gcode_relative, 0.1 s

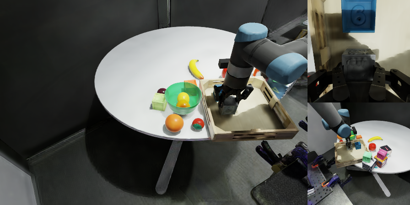R 469 111 59, 1 0 -100, -45 -89 0, 45. Camera 142 553 587, 65 -26 -71, -44 -89 -8

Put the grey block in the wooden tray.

G91 G1 X0.0 Y-0.1 Z0.4 A0.0 B0.0 C0.0 S5.3
